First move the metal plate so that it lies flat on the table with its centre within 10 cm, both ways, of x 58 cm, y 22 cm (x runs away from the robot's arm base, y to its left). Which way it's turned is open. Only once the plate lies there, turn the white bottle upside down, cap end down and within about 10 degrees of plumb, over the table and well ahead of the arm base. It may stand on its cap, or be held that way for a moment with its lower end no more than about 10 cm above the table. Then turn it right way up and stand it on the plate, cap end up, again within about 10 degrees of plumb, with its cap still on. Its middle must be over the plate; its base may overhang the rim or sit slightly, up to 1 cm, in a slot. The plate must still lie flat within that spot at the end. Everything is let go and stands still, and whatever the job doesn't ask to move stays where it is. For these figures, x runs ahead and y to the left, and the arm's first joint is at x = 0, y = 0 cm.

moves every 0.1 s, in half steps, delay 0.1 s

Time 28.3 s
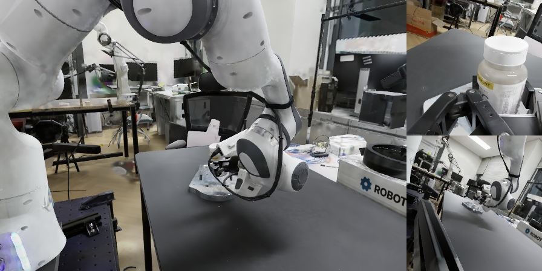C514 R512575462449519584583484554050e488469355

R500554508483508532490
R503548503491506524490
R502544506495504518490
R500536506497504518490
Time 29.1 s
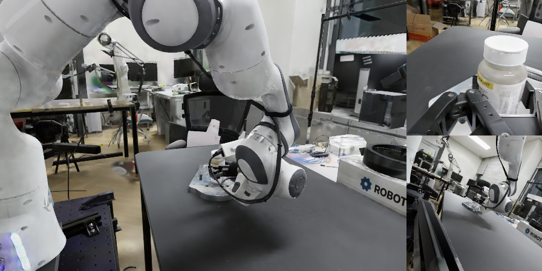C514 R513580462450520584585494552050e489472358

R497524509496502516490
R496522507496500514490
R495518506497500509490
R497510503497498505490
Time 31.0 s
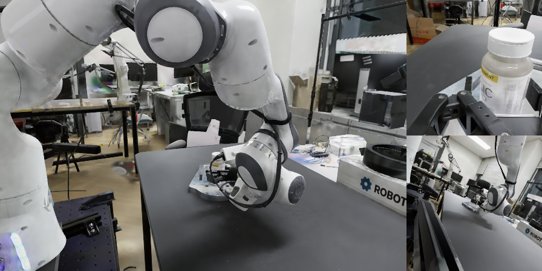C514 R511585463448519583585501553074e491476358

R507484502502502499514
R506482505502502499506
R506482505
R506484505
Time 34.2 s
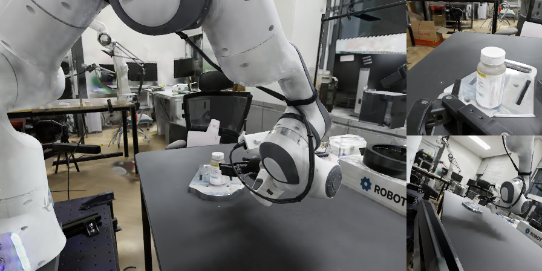C514 R523570445448519584585500553088e487468350

hold
hold
hold
hold
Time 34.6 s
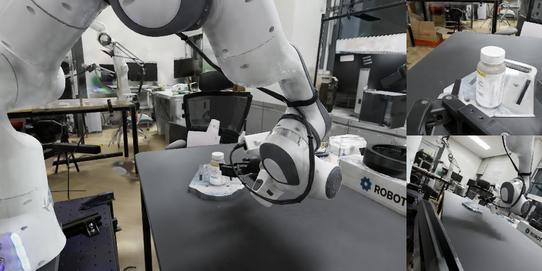C514 R523570445448519584585500552088e487468350

hold
hold
hold
hold
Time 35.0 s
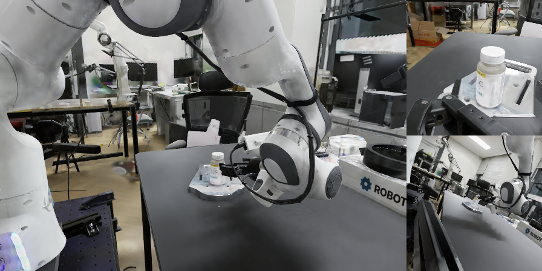C514 R523570445448519584585500552088e487468350

hold
hold
hold
hold
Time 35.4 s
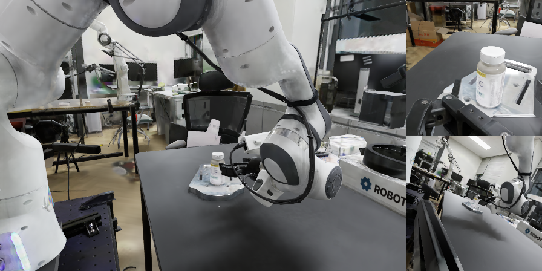C514 R523570445448519584585500552088e487468350

done
